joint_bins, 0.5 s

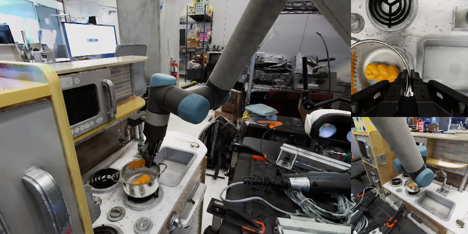R joints -198 -47 110 -160 -82 -21, 625 -28 92, 17 9 -98, 7 -99 -8, 7. Camera 291 439 482, 42 -83 -37, -89 -45 0

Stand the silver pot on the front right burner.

128 131 127 126 128 128 1
